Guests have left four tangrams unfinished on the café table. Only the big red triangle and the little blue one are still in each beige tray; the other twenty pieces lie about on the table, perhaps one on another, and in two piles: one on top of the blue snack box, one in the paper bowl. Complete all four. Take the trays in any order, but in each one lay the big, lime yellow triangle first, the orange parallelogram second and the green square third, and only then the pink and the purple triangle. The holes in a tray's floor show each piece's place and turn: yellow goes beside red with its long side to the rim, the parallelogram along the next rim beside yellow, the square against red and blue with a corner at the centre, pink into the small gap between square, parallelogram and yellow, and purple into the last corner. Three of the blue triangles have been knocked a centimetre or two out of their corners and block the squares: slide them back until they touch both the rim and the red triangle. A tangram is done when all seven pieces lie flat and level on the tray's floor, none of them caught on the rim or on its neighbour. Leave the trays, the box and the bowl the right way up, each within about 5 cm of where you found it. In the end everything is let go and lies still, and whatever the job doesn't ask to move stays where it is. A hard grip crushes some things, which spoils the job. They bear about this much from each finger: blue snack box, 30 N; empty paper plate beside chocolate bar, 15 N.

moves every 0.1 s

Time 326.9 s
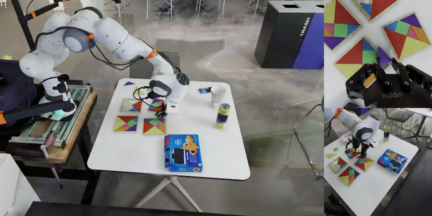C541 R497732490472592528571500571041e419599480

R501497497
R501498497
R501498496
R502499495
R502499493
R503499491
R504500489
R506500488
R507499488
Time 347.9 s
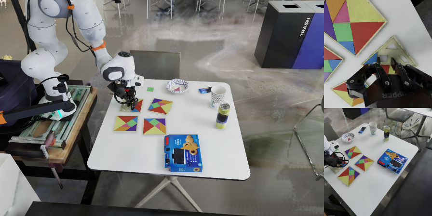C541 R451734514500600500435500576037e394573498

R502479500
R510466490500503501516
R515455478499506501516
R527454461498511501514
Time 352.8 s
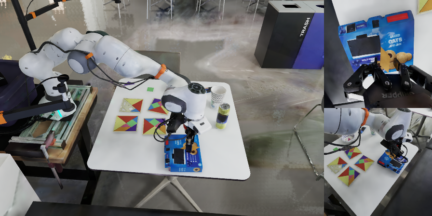C541 R530724428500600500524500597053e424618469

hold
R501500500500500500474
R500500501500500500474
R500500500500500500476
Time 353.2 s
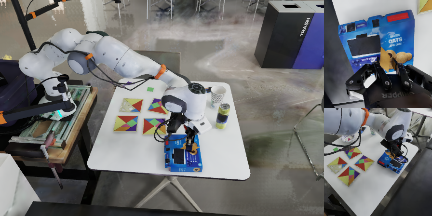C541 R530724428500600500524500597036e424619468

R500500500500500500485
R500500500500500500494
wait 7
R499494502500501500500
R498488504499502500500
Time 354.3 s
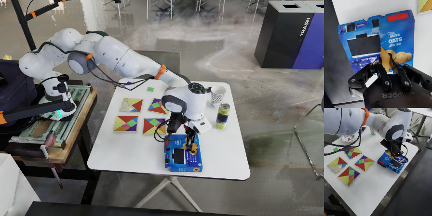C541 R530724428500600500524500597028e424618469

R484482517498508500500
R471478531497514500500
R453478547496520500500
R438479559495524500500
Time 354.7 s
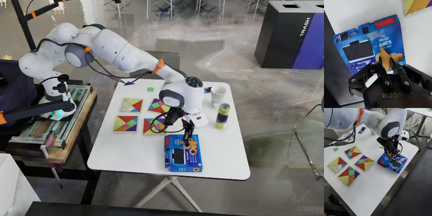C541 R527720436500600500536500593028e421610472

R426483565494526500500
R418486565493528500500
R413488563492529500500
R413490561492529499500
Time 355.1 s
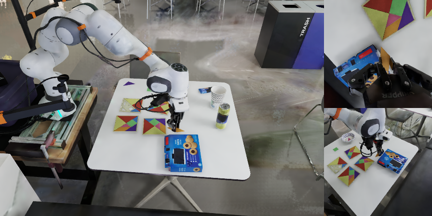C541 R512719456498600495559505581028e413592482

R414490560492529497500
R416490559493529496500
R417490558493530495500
R419490558494530495500
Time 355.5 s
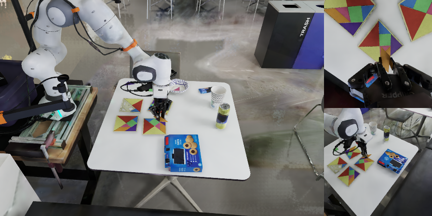C541 R493719475497599488579510561028e404580493

R421490558494529494500
R422490558494529493500
R423491557494529493500
R424492557495529492500
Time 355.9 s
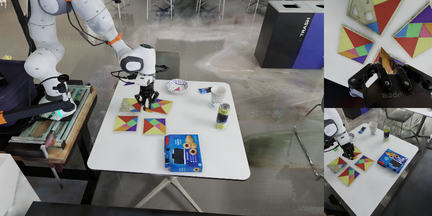C541 R474718494496598482592511537028e393572502

R426495557495529492500
R427498557496529491500
R429505557496528491500
R430512556496528491500
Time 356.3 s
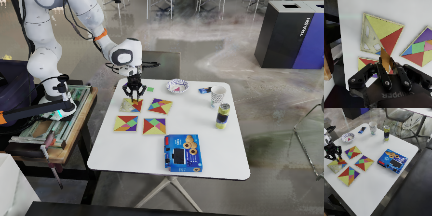C541 R456720512496597476599506510028e385568508

R441521544497523492500
R452529533499518493500
R468529517501512495500
R479528507502508497500
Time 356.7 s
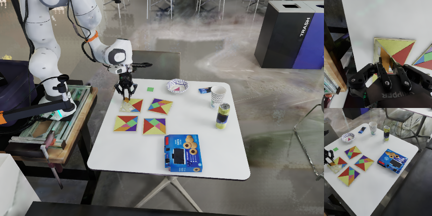C541 R444726523498596473600500495028e385569511

R487519502503505499500
R491512501503503500500
R494505500502502499500
R496502500502502499500
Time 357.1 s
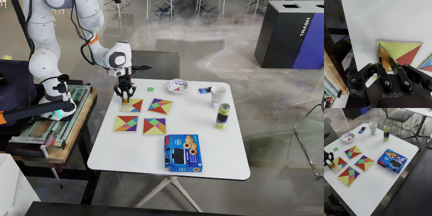C541 R443730523497596473600501494028e388570511

R496501500502502499500
R496501500502502499500
R495501500502502499500
R494501500
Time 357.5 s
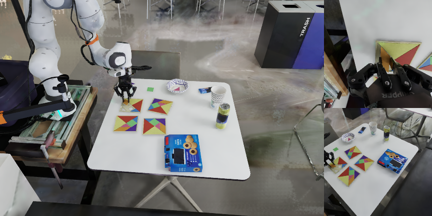C541 R443730523498597474600500492028e389570511

R494501500
R495500501
R497499501
R499498500
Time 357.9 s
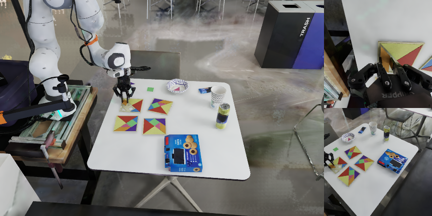C541 R442731523497597475600500492028e388570511

R500497500
R501497499
R501497499
R501498499
hold
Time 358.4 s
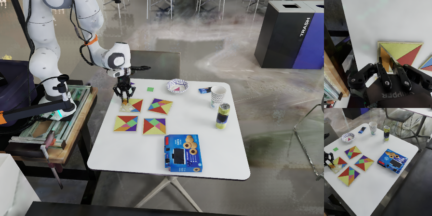C541 R442731523498597475600500492028e388570511

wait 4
R499500499
R499501498
R499502499
R499502500
R499502502
R499502504
R499502507
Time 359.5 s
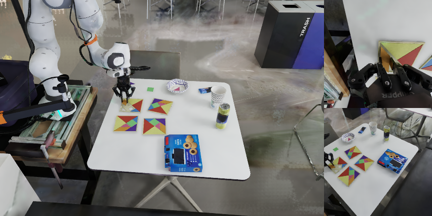C541 R441731523498597475600500492028e388570511

R498502508
R498502509
R498503508
R499503506
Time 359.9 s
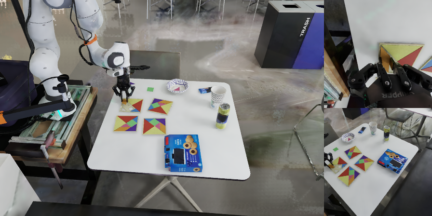C541 R441731525498597475600500493028e388570512

R499503505
R499503504
R499503504
R499503504
R499503504
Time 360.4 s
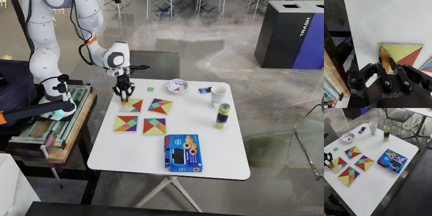C541 R441731525498597475600500492028e388570512

R500503502
R500502501
R501502500
R501502500
R501502500
R501502500
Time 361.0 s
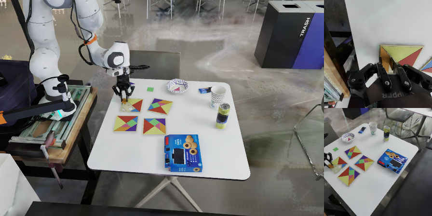C541 R440731526498597475600500492028e388570512

R501502500
hold
R503500499
R503498499
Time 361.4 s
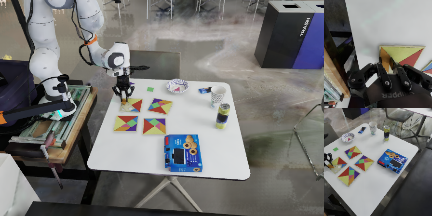C541 R440732526497597475600500492028e389570512

R503498499
R502498499
R501498499
R500498499
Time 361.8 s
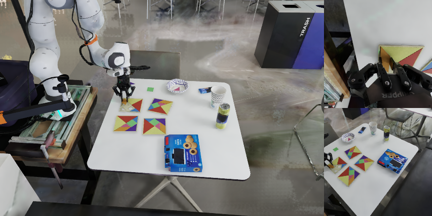C541 R441732526498597475600500492028e389570512

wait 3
R499498499
R499498500
R498498500
R498498500
R498498500
R499498500
R499498500
R499499499
R498499499
R498499500
R498500500
R497500500
R498500500
hold
hold
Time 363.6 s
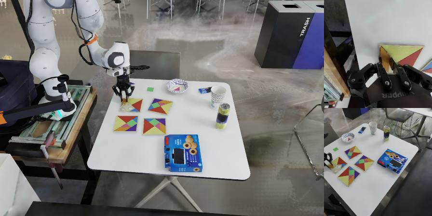C541 R440731526498597475600500492028e388570512

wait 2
R500500501500500500507
R500500501500500500507
R500500501500500500507
R500500500500500500505
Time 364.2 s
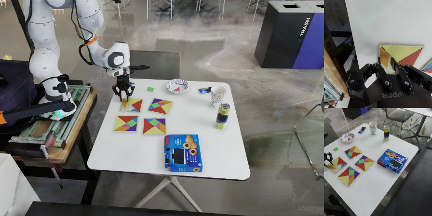C541 R440731526498597475600500492035e388570512

R500500500
hold
hold
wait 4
R503494503501497500526
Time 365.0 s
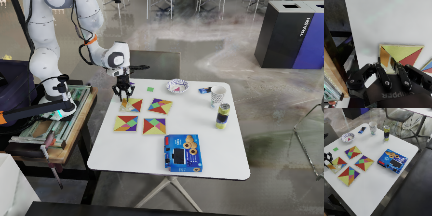C541 R440731526498597475600500492037e388570512

R506488506502494501526
R517484517504480504523
R527482527506467508514
R540486538508453510506
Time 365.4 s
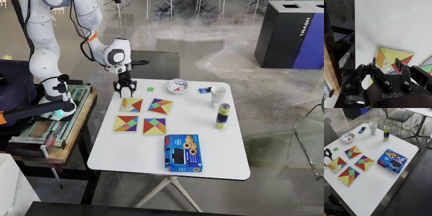C541 R444727532500598478599503514061e386569512

R551492545510445511500
R557498549510440511500
R559506551511437511500
R560514553511436510500
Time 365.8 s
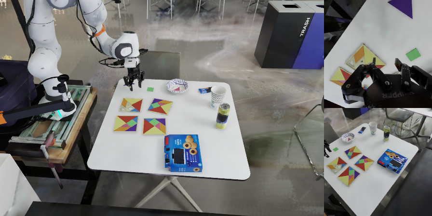C541 R459722546503599487571507570061e390571513

R560519554511436509500
R553530548510446507500
R545539541509455506500
R531541527506472505500
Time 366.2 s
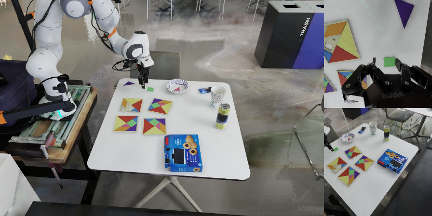C541 R471727559502600496524503597061e403579512

R521539516504484504500
R515528508503492502500
R513518504502494501500
R512511502502496500500
